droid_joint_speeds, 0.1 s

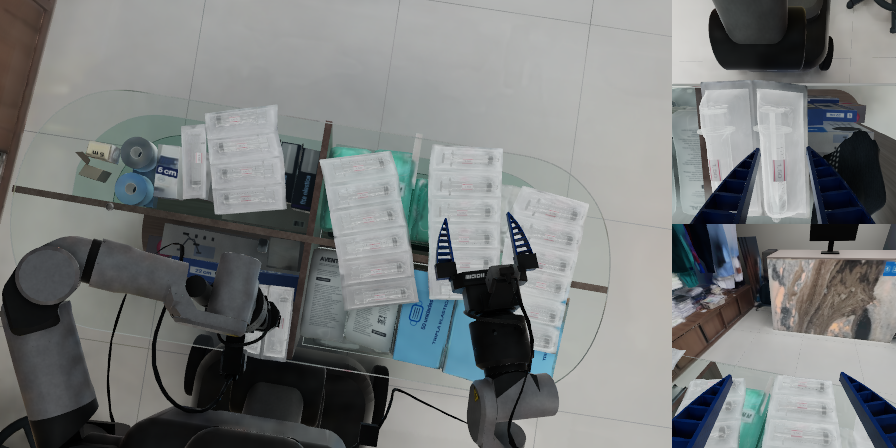R joints 11 -39 -29 -136 119 -49 84, 438 -322 208, 93 25 -27, 25 -97 -2, 102. L joints -94 46 -90 -120 -81 -69 -2, 196 51 22, -26 -1 -97, -3 100 0, 44. Camera 362 -84 1259, 4 0 -100, 15 -99 1

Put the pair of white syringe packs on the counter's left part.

[0.00, 0.00, 0.00, 0.00, 0.00, 0.00, 0.00, 0.00, -0.01, -0.01, 0.00, 0.00, 0.01, -0.01, 0.07, 0.63]
